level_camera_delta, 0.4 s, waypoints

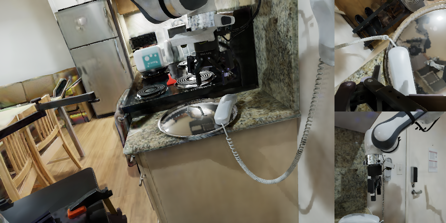R 91 233 688, -5 100 -8, -80 1 60, 88. Camera 385, -10 39 92, 97 24 0

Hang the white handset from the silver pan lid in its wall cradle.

R546527569494477501500
